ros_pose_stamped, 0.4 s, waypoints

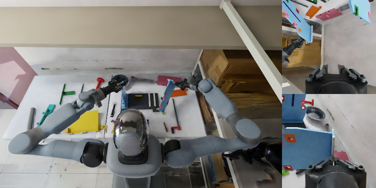R 556 -302 244, 57 50 -66, 82 -41 40, 5. L 456 68 414, 68 -72 -15, 73 68 -1, 29. Camera -174 -43 1177, 56 1 -83, 1 -100 -1
right_pose: {position: {x: 0.5559, y: -0.3016, z: 0.2436}, orientation: {x: -0.732, y: -0.542, z: -0.412, w: 0.033}}
right_gripper: {position: 0.0051}
left_pose: {position: {x: 0.4555, y: 0.0685, z: 0.4136}, orientation: {x: 0.298, y: 0.698, z: -0.262, w: 0.596}}
left_gripper: {position: 0.0292}

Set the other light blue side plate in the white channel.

right_pose: {position: {x: 0.5556, y: -0.2642, z: 0.3006}, orientation: {x: -0.656, y: -0.449, z: -0.597, w: 0.110}}
right_gripper: {position: 0.0000}
left_pose: {position: {x: 0.4349, y: 0.0281, z: 0.4523}, orientation: {x: 0.447, y: 0.583, z: -0.172, w: 0.657}}
left_gripper: {position: 0.0302}
